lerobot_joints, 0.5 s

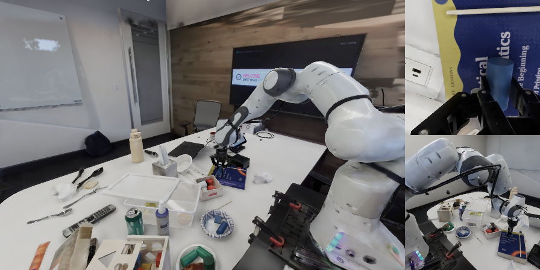R joints -37 59 15 -92 -21 146 -122, 605 -240 65, -2 4 -100, -94 -35 0, 29. Camera 78 553 654, 62 -71 -34, -75 -67 3
{"j1.pos": -36.6, "j2.pos": 59.4, "j3.pos": 15.1, "j4.pos": -91.7, "j5.pos": -21.2, "j6.pos": 145.7, "j7.pos": -121.8, "grip.pos": 33}

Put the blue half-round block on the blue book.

{"j1.pos": -36.6, "j2.pos": 58.9, "j3.pos": 15.1, "j4.pos": -92.4, "j5.pos": -21.0, "j6.pos": 146.0, "j7.pos": -122.0, "grip.pos": 47}
